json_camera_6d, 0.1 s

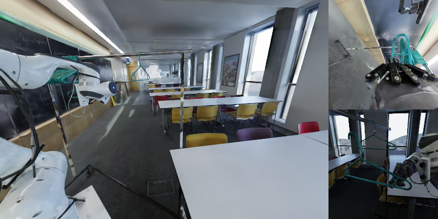R -583 -90 825, -87 10 49, -17 -98 -10, 8. Camera 683, -3 -96 -28
{"arm": {"position": [-0.583, -0.090, 0.825], "rotation": [-0.469, 0.166, -0.867, -0.170, -0.981, -0.096], "gripper": 0.008}}

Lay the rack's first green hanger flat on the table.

{"arm": {"position": [-0.526, -0.010, 0.796], "rotation": [-0.558, 0.098, -0.824, -0.255, -0.965, 0.058], "gripper": 0.000}}
